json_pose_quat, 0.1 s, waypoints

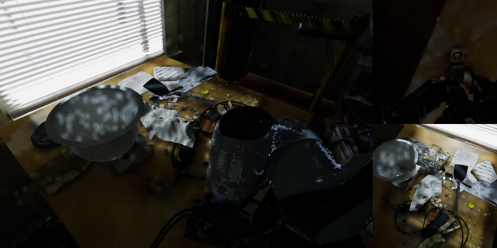R 453 254 19, 0 0 -100, 100 0 0, 17. Camera 479 479 542, 18 -73 -66, -97 -25 1
{"arm": {"position": [0.453, 0.254, 0.019], "rotation": [0.000, -0.708, -0.706, -0.002], "gripper": 0.017}}

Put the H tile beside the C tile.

{"arm": {"position": [0.453, 0.254, 0.018], "rotation": [0.001, -0.713, -0.701, 0.000], "gripper": 0.029}}
